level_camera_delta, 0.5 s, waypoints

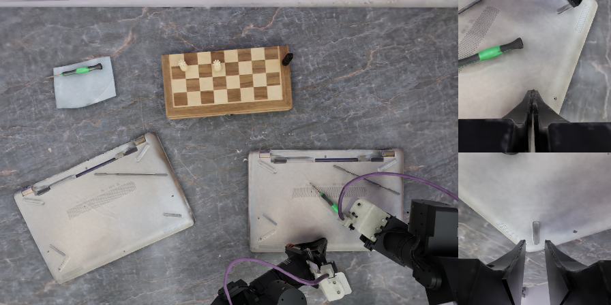R 352 695 -207, -3 100 3, 52 -1 85, 23. L 209 696 -223, 85 35 39, 42 1 -91, 0. Camera 739, 0 100 -3, 100 0 0

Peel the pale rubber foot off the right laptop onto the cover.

R499516502499501500499 L500515501500500498500
